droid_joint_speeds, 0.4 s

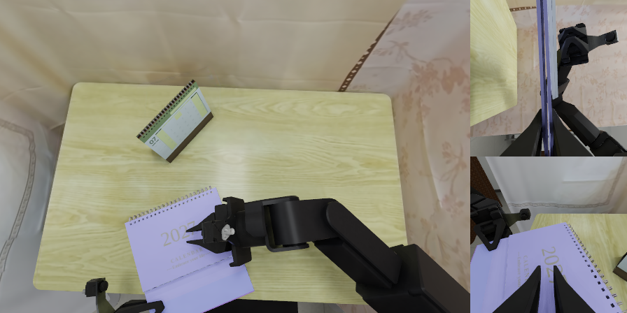R joints -49 24 55 -90 -73 44 45, 385 51 244, -15 92 -37, 99 12 -10, 14. L joints -23 -35 -11 124 118 -3 -32, 255 121 191, 52 -85 6, -5 4 100, 9. Camera 431 -21 671, 22 0 -98, 0 -100 0

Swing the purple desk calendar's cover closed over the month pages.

[0.07, -0.01, -0.22, 0.11, 0.62, 0.30, -0.43, 0.85, 0.77, 0.04, -0.30, -0.45, -0.16, 0.42, -0.49, 1.00]
